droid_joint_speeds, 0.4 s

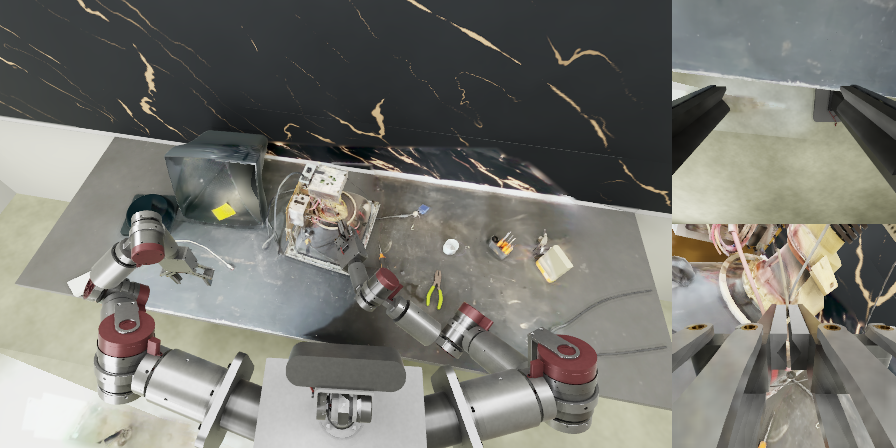R joints 143 -105 -127 -66 -24 65 4, 549 18 231, 89 22 -39, 44 -62 65, 2. L joints 36 47 -64 -114 -81 129 -69, 309 464 241, -2 0 -100, -1 -100 0, 82. Camera -101 10 1308, 52 2 -85, 6 -100 1

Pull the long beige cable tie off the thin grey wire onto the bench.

[0.00, 0.05, -0.12, -0.34, 0.09, 0.32, -0.03, 1.00, 0.00, 0.00, 0.00, 0.00, 0.00, 0.00, 0.00, 0.00]
